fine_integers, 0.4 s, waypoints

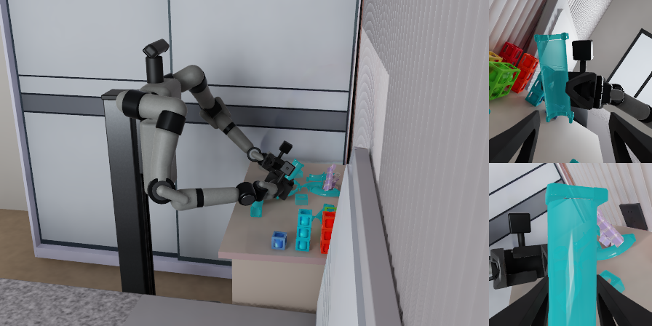R 469 9 154, 40 91 2, 81 -35 -47, 38. L 435 110 157, 22 -94 27, -86 -5 51, 59. Camera 480 -1755 855, -9 93 -34, 100 10 0
46860,873,15382,-15867,-5475,-11620,3798,43539,10962,15675,12674,-5252,10551,5895

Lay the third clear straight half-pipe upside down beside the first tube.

44302,2132,15959,-14196,-3716,-11763,3167,44577,9329,16549,12177,-4212,10113,6016
